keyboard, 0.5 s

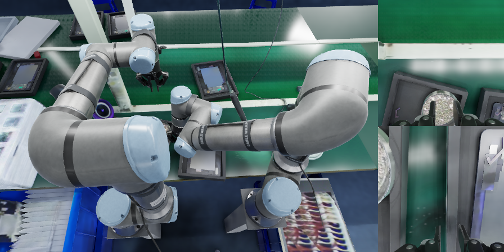R -33 876 430, -2 98 -18, 100 0 -9, 25. L -151 703 629, 0 100 -1, 100 0 6, 25. Camera 936, 0 85 52, 100 0 0

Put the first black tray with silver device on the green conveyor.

R> f12 x1 L> x1
